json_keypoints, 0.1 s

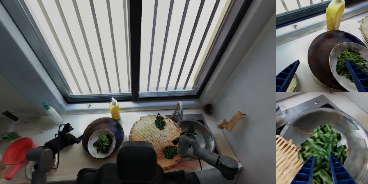R 388 -479 303, 53 -49 -69, -58 -80 12, 31. L 341 412 468, 76 -31 -58, -38 -92 0, 102. Camera -91 -27 1367, 69 -1 -73, 0 -100 1
{"right": {"points": [324.1, -420.2, 385.2, 402.9, -458.9, 299.5, 373.4, -499.7, 305.8]}, "left": {"points": [250.2, 449.6, 537.2, 317.5, 355.8, 467.7, 364.1, 468.8, 468.0]}}

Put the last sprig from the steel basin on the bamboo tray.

{"right": {"points": [322.7, -351.1, 373.1, 403.9, -393.0, 292.1, 378.6, -429.8, 298.3]}}
